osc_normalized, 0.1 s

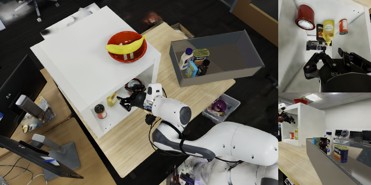R 558 151 244, 85 23 -47, -27 96 -1, 60. Camera 189 366 1078, 34 -30 -89, -64 -76 1

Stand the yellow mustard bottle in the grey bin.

[0.001, -0.001, -0.003, 0.003, 0.003, -0.003, -0.38]
